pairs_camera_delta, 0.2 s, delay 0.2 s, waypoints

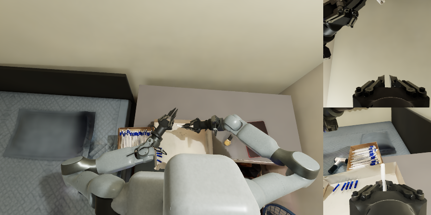R 132 123 1159, -85 13 52, 12 -90 42, 9. L 79 13 1021, 59 -77 23, -78 -47 41, 13. Camera 1289, 1 -36 -93

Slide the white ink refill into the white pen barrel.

R: position x=+4 y=+45 z=+25 rotation rx=+1.5 ry=+12.8 rz=-10.6 grip=-9 | L: position x=+3 y=+12 z=+12 rotation rx=-2.8 ry=-2.6 rz=+2.6 grip=+1
